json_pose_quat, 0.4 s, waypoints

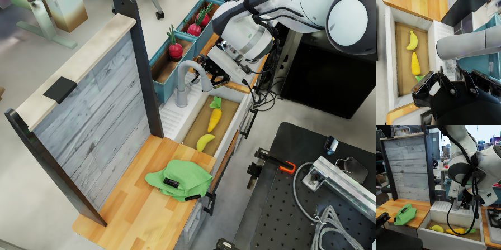R 659 -339 80, 46 37 -80, 86 2 51, 41. Camera 338 324 857, 28 -51 -81, -87 -48 0
{"arm": {"position": [0.659, -0.339, 0.080], "rotation": [0.054, 0.627, 0.713, 0.308], "gripper": 0.041}}

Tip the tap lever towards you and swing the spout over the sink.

{"arm": {"position": [0.666, -0.345, 0.085], "rotation": [0.044, 0.654, 0.689, 0.311]}}
